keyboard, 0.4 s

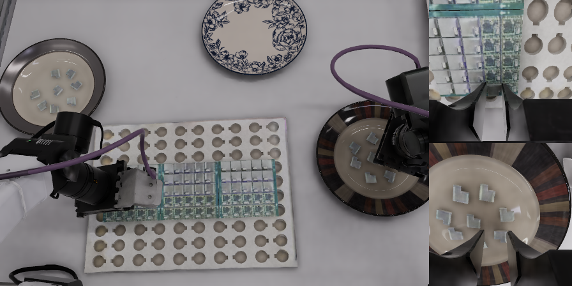R 260 816 272, 14 94 32, 92 0 -39, 30. L -249 817 206, 35 94 -1, 0 -1 -100, 19. Camera 854, -7 93 36, 100 8 0

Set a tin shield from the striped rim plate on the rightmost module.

R> x1 L> d1 x4
